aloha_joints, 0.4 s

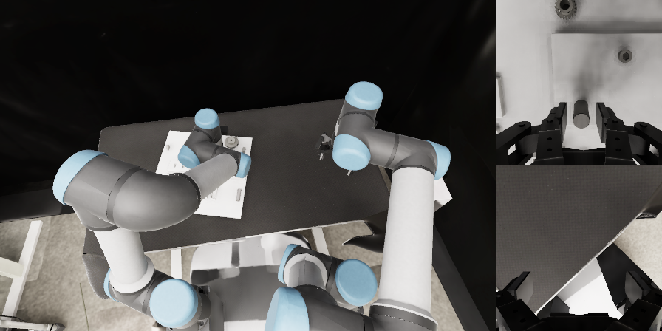R joints -205 -117 116 -89 -91 18, 323 -254 306, -2 0 -100, -68 -73 1, 85. L joints -208 -73 116 -133 -90 -15, 515 126 61, 0 0 -100, -23 -97 0, 29. Camera -118 43 1085, 51 -3 -86, -10 -99 -2
[-3.631, -1.269, 2.021, -2.328, -1.577, -0.261, 0.34, -3.572, -2.048, 2.033, -1.547, -1.582, 0.315, 1.00]

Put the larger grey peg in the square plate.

[-3.631, -1.266, 2.028, -2.333, -1.577, -0.261, 0.33, -3.572, -2.048, 2.033, -1.547, -1.582, 0.315, 1.00]
